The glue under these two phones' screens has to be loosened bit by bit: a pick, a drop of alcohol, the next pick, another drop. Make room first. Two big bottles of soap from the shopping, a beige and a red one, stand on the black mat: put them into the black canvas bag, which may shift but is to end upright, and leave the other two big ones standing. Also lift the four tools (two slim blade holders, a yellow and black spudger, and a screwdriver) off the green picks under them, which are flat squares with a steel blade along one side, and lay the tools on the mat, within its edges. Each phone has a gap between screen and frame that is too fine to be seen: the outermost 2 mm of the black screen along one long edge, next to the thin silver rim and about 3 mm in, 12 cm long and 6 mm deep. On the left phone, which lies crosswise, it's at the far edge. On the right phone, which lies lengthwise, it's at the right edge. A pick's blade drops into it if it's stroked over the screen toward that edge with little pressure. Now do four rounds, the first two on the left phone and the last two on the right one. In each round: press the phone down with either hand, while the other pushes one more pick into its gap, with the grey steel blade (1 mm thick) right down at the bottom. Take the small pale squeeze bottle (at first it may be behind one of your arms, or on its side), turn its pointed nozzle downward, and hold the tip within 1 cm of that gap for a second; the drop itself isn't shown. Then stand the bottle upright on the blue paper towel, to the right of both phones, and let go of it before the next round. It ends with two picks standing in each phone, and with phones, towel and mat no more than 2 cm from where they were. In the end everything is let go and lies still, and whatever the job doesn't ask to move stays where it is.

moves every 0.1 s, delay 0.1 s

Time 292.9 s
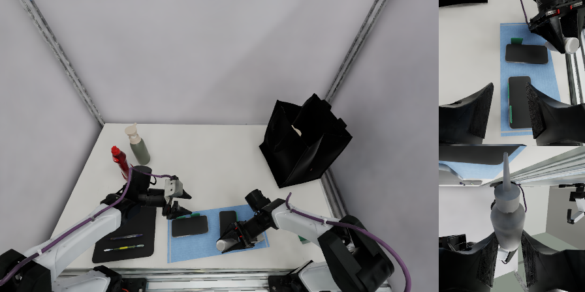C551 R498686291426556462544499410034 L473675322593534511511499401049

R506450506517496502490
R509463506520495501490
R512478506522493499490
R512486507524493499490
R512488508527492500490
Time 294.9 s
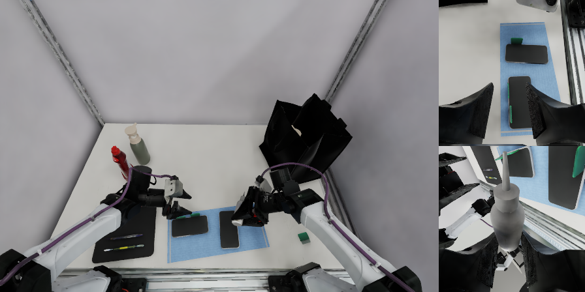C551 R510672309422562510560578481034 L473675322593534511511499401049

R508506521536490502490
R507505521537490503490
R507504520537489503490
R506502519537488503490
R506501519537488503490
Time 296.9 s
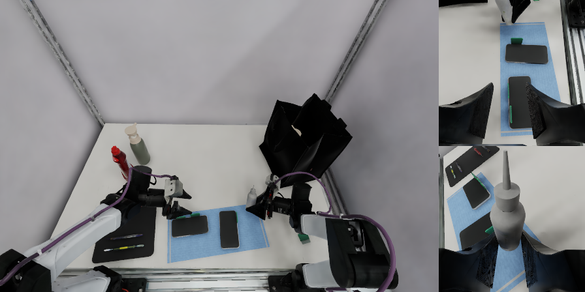C551 R525694331408521533538532587034 L473675322593534511511499401049

R504510504531491499490
R503510502527492499490
R501506500523493499490
R500502499519495499490
R499501498515496500490
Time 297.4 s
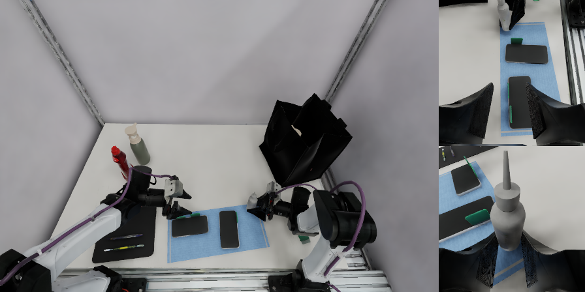C551 R526701333406513530532512594034 L473675322593534511511499401049

R499502496512497500490
R499503496509498500490
R499502496508498500490
R500502496508498500490
R500503496507498500490
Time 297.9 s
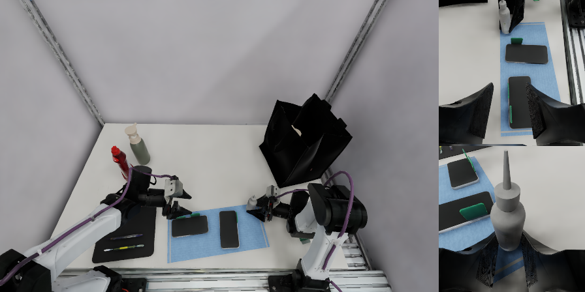C551 R526705333405511529530506595034 L473675322593534511511499401049

R500501496506498500490
R500500496504499500490
R500500497
R500500497
R500500497
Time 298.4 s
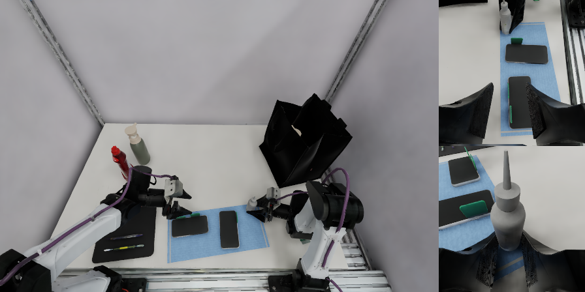C551 R526705333404509528528502596034 L473675322593534511511499401049

R500500497
R500500497
R500500497
R500500498
hold
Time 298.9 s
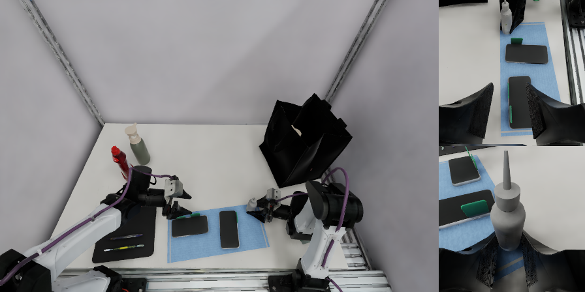C551 R526705333404509528528501596034 L473675322593534511511499401049

hold
hold
R500500500500500500528 L504502500498498502500
R500500500500500500528 L508505500496495504500
R510495497501502501526 L514508501492491506460
R521489494502504502500 L518511502489487508460
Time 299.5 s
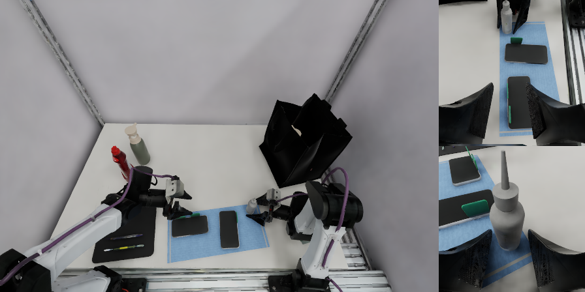C551 R526705332405509528528501596059 L474675321593536511512497401044

R525486493502505502500 L521513506488483509460
R522484493502505501500 L523512509487480509488
R513487493499503500500 L525510512488477509495
R508493490495504500500 L527506514488476509500
R506497490492504500500 L528504515490475508500
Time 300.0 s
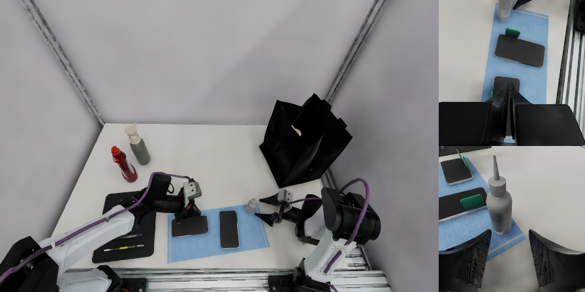C551 R536701332408508538538498592060 L482684318585550515527481406000

R506500490490506499500 L529504515490474508500
R507501493489507498500 L528507512489473508500
R507502494488508496500 L528508511489473508500
R507504493486508495500 L526509509489473508500
R508505493485508495500 L525510508488473508500
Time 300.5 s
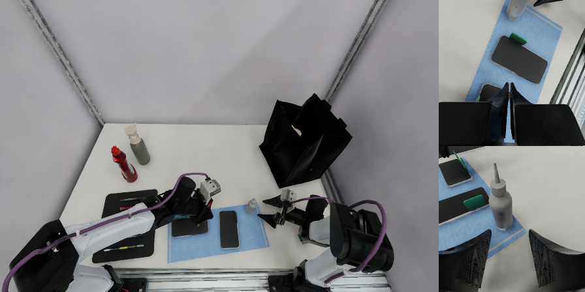C551 R538698330411513543544502590060 L493690318573564524551472419000

R509505493484509494500 L523509507489475508500
R510504495484509493500 L522508506490476507500
R510503495484509491500 L519506505492478506500
R511502495484509491500 L517505504493480505500
R511502492482509490500 L511501505496485503500
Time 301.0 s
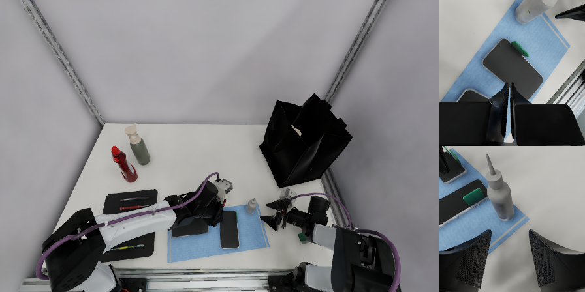C551 R541699328417527549553510584060 L501696318560575529571468437000

R512502489481509489500 L507498507499490502500
R513502486480509487500 L503495507501493500500
R515502483479509486500 L504493507502495500500
R516503479477509485500 L505492507502496499500
R516503477475509485500 L505492507502497499500
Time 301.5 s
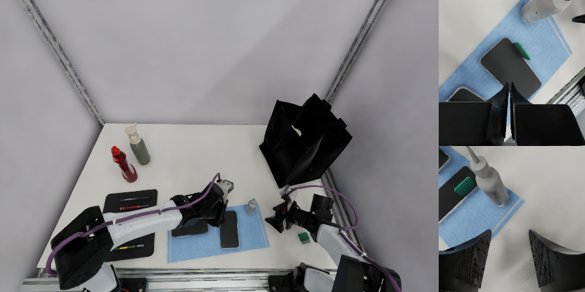C551 R547699325429548552565516574060 L502697317555578530577467445000

R517503474474508484500 L506493506502498499500
R518503473474508484500 L504496503
R520503471474509484500
R521502470475509484500
R521500470475509483500
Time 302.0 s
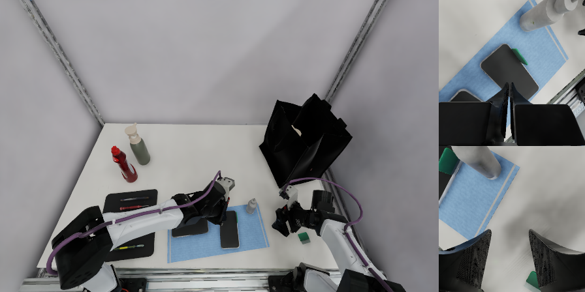C551 R554701318446573542576521562060 L503695319555577533578467446000

R522499471475509483500
R523497471475509483500
R524498471475510483500
R525497471475510483500
R525495473475510483500
